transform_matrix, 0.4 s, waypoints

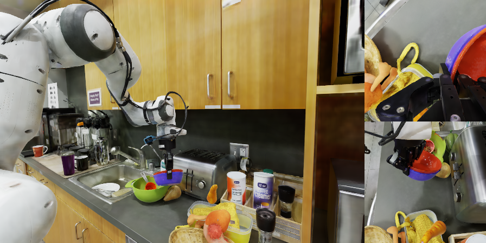R 552 -4 186, -16 -13 -98, 78 59 -21, 7. Camera -91 -391 489, 89 44 -9, 44 -90 -3
matrix: -0.609 0.776 -0.163 0.552 0.793 0.593 -0.135 -0.004 -0.008 -0.212 -0.977 0.186; gripper: 0.007

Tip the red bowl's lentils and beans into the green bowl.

matrix: -0.361 0.930 0.070 0.528 0.933 0.359 0.033 -0.035 0.005 0.077 -0.997 0.157; gripper: 0.000
